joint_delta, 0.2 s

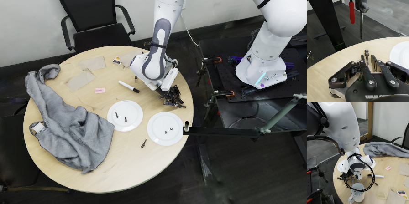R joints -40 66 22 -111 -12 124 24, 312 -3 18, -65 44 -62, 57 82 -1, 24. Camera 546 524 925, -9 -53 -85, -99 16 0

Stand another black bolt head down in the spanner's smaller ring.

R500500500500500500500476
